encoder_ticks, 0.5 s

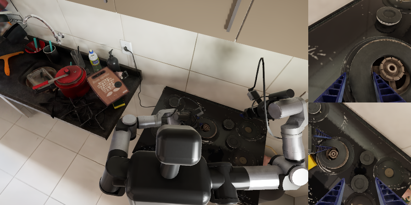R joints -18 -88 -33 -101 -98 102 -93, 362 -419 272, 47 19 -86, 37 -93 0, 52. L joints -79 19 -74 -77 54 31 69, 435 -233 23, 33 -74 -59, -91 -41 0, 47. Camera -165 38 1162, 54 4 -84, 5 -100 -1
1844,1048,1668,896,931,3213,995,52,1150,2267,1205,1174,2657,2397,2828,47

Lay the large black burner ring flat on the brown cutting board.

1844,1048,1668,896,931,3213,995,52,1152,2266,1206,1173,2650,2398,2824,24
